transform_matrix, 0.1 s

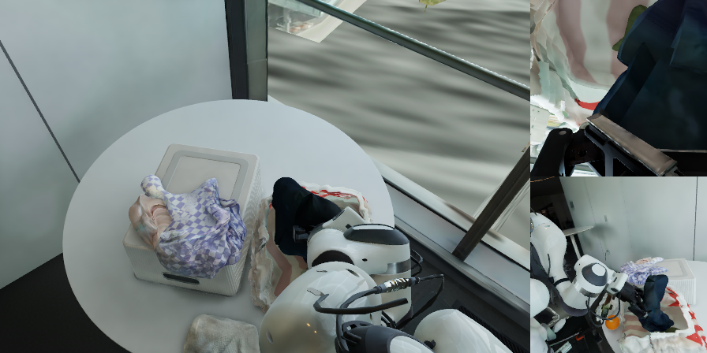R 442 -64 155, 54 -46 -71, 58 81 -8, 88. Camera 60 336 969, 56 -33 -76, -51 -86 0
matrix: -0.608 0.585 0.538 0.442 0.371 0.807 -0.459 -0.064 -0.702 -0.079 -0.708 0.155; gripper: 0.088

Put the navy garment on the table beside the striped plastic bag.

matrix: -0.521 0.607 0.601 0.456 0.276 0.785 -0.554 -0.092 -0.808 -0.123 -0.576 0.138
